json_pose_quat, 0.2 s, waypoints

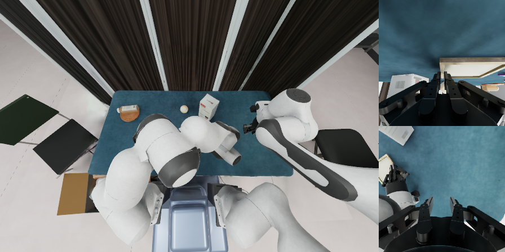R 358 -336 244, 0 0 -100, 6 -100 0, 36. L 421 -105 27, 68 45 -58, -56 83 0, 7. Camera 104 2 879, 40 1 -92, 3 -100 0
{"right": {"position": [0.358, -0.336, 0.244], "rotation": [0.000, 0.999, 0.032, 0.000], "gripper": 0.036}, "left": {"position": [0.421, -0.105, 0.027], "rotation": [0.437, -0.259, 0.851, 0.132], "gripper": 0.007}}

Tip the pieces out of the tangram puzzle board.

{"left": {"position": [0.423, -0.108, 0.025], "rotation": [0.441, -0.259, 0.849, 0.133], "gripper": 0.000}}
